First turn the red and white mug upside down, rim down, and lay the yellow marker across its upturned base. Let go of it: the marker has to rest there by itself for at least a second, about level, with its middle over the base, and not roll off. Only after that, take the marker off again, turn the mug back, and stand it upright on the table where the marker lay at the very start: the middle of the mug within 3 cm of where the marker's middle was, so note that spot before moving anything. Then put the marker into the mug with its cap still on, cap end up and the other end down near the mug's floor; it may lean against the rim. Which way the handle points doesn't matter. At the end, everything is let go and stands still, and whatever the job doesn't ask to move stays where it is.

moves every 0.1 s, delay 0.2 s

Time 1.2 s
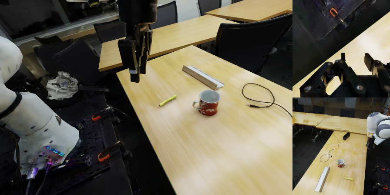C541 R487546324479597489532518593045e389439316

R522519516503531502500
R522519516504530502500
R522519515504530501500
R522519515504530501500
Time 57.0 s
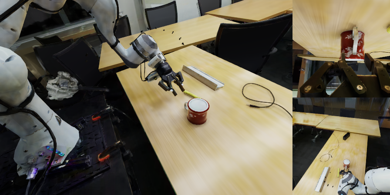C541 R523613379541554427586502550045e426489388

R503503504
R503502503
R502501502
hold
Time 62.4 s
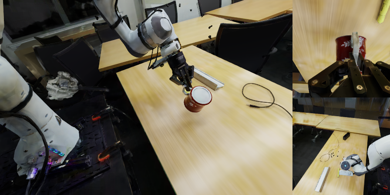C541 R532602370529586457584499555013e436466363

R487483498524497517490
R488484498524497516490
R489486498523497516490
R489487498523496516490
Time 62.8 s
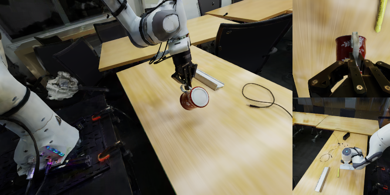C541 R531599370513597479583501556013e441459349

R488489498522496517490
R490490499523497517490
R493492500523497517490
R495495502523497517490
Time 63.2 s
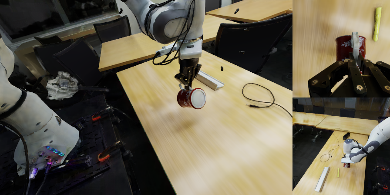C541 R530597368498600502582500558013e444458338

R497502503523497517490
R499510505523497517490
R499521508522497517490
R500528510520497515490
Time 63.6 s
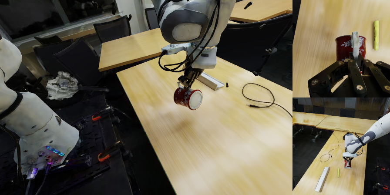C541 R528596366483596523581501559013e448459329

R500527511516498512490
R501525513511499508490
R500520513507499505490
R499514513505500503490
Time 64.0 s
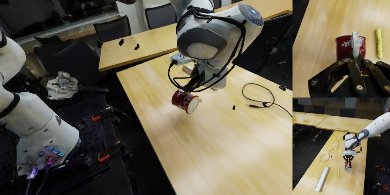C541 R528601365471589536579501561013e456466324

R498510512504500503490
R498508510504500502490
R498506508504500502490
R498507507503500502490
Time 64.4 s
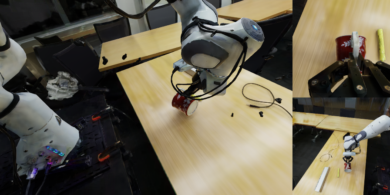C541 R528608366468586539579501562013e460471323

R498508507503501502490
R498510507503501501490
R498508507503501501490
R499506506503501501490
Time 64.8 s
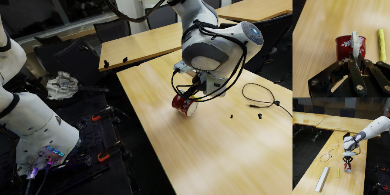C541 R528609367468586539578501562013e461472324

R499503506
R500502506
R499501506
R499502506
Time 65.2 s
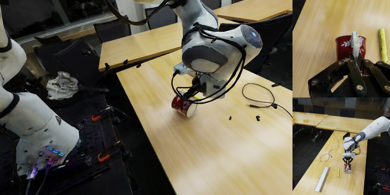C541 R528611367467586539578501562013e462473324

R498502505
R499502503
R499501501
hold
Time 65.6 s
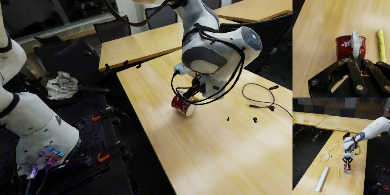C541 R528611368467585542579500561013e462473324

hold
hold
R499499499499499500528
R499499499499500500528
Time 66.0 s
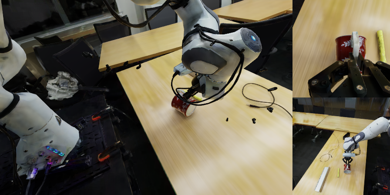C541 R528611368467585542579500561013e463474324

R499497499496500498527
R498497498493500495517
R497497497487500491508
R496497496481501487500
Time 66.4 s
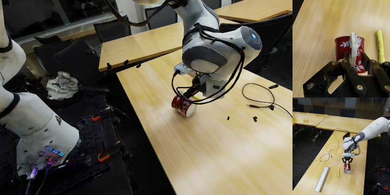C541 R529611369468585541579500562037e462473325

R492498496477501484500
R489497497476501483500
R486496497476501482500
R485496497476502482500
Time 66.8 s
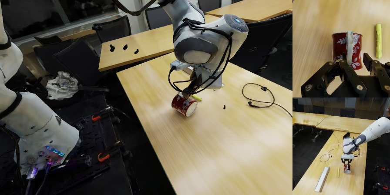C541 R531610370478593528578500562041e458470332

R485497497476502481500
R485497498477501481500
R485498500478501481500
R485498502479501481500
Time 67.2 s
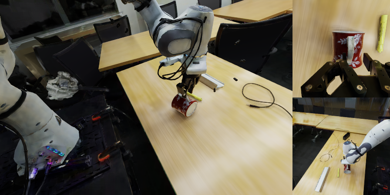C541 R529610371495600504578502562041e450465343

R486499503479501481500
R488500503480500481500
R490503503480500481500
R493507502480500481500
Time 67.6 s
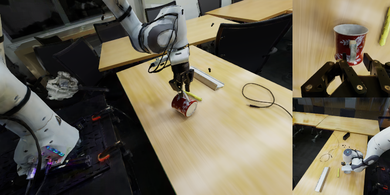C541 R527609371510598484579502562041e441463355

R496510500479499481500
R498512498479499481500
R499513495479499483500
R502514494480499484500
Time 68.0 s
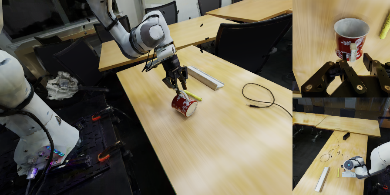C541 R524607374528588462579501561041e428468372

R505512495486499489500
R506510496491499493500
R506508495495499496500
R505506494497499498500
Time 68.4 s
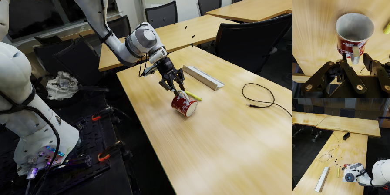C541 R523609374539576448580500560041e419476383

R503505495
R500506496
R498507498
R498507498
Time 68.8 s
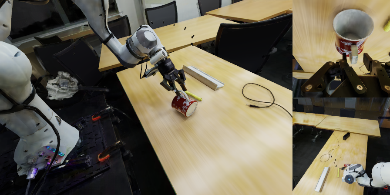C541 R525609373541573446579500561041e418479386

R498506500
R498505501
R499503502
R500501502
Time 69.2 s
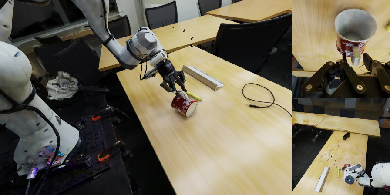C541 R525610372542572445579501561041e418480386

R501500502
hold
hold
R499500501501499500460
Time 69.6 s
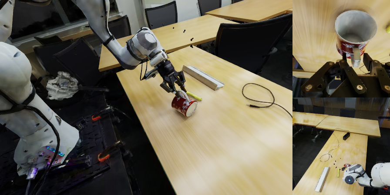C541 R525610372542573445579501561041e419480386

R499500501501499500460
R499500500501500500464
R498499499500500500474
R498499498500500500483
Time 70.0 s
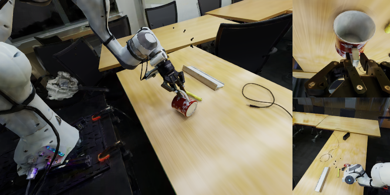C541 R525610373542573446579500561022e419480386

R498499499500500500487
R497490500501500501487
R496480501502499501487
R494477502507498506490
R494473502513497511490
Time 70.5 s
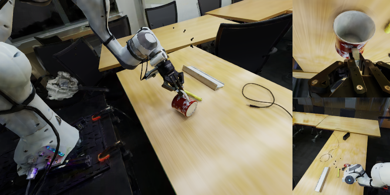C541 R525610373542573446579500562013e419479385

R495475500517496515490
R495478499521496519490
R494483499522497520490
R493487501523497521490
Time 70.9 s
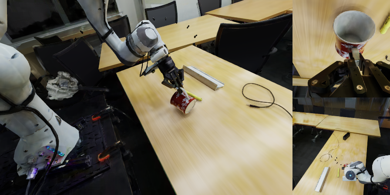C541 R525607374538581455577499563013e422472378

R493490503523496520490
R493493505522495520490
R493496505522495519490
R493499505521495519490
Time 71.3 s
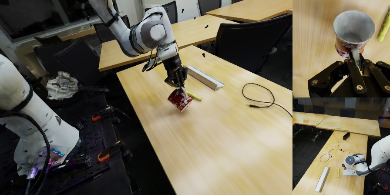C541 R524605373521594474577500564013e434462361

R493501505521495520490
R494502506520495520490
R495504509520495521490
R496505511520495521490
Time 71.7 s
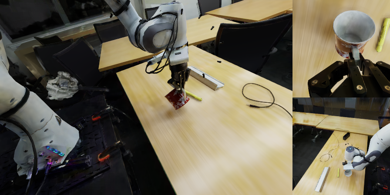C541 R524606373507600493575499566013e441460349

R496509513521495521490
R497513515521495521490
R497517516521495522490
R497519518522495522490
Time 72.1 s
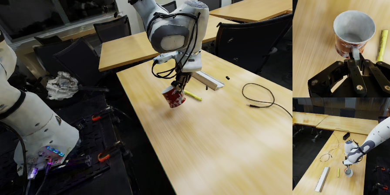C541 R522606373486598514572500569013e449461338

R497521520522496522490
R497522522523496522490
R497523523523496522490
R497523524522496521490
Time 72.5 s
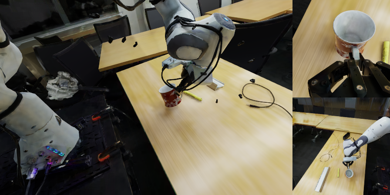C541 R520610374467589530569502572013e458469331

R499518522517498516490
R498516521514498512490
R497512521511498510490
R495509521509498508490
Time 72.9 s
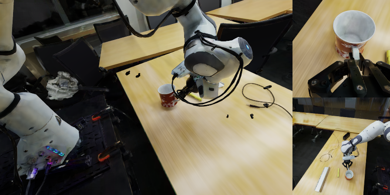C541 R519615376453578541567502574013e466480327

R494507520508498508490
R494507517507499506490
R495508514507499505490
R495509511506500505490
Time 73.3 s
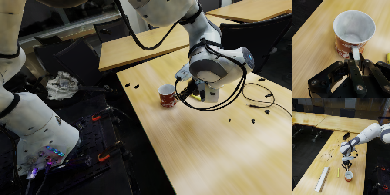C541 R520619379448574544566502575013e470487326

R495506511506500505490
R495504510505500504490
R495503510505500504490
R494503510505500504490
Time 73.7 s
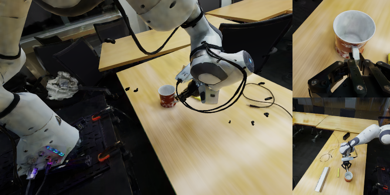C541 R520621380447572544565502576013e471489326

R494503510505500504490
R494503510505500504490
R495502509504500503490
R497501506503500502490
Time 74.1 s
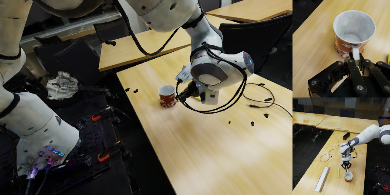C541 R519621380446571545565501576013e471490326

R499499504
R500498502
hold
hold
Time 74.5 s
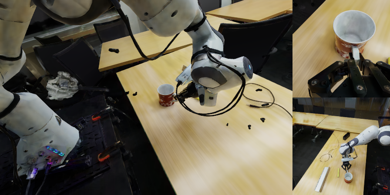C541 R518622382445568548566500575013e472492326

hold
R499499499
R499499498
R499499498
R499499498
R499499498
R499499498
R499498498499500500532
R499498498499500500532
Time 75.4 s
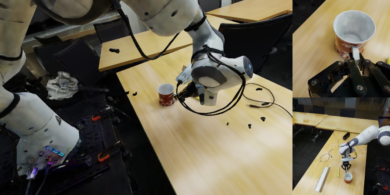C541 R518622383445568548565500576013e472492326

R504493495499500500531
R509490490499500500521
R520483486498502499512
R531477484497503498500
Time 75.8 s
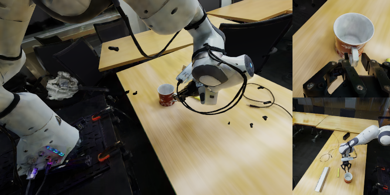C541 R519620382444568548565500576038e472491326

R542483491496506497500
R548490499494507496500
R545500504494507497500
R545509509494507497500
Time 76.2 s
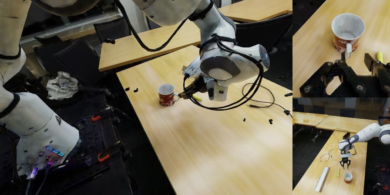C541 R527613379448570549567499574045e471490325

R544517509494507497500
R542521509494507497500
R535523507494505498500
R530525505495505498500
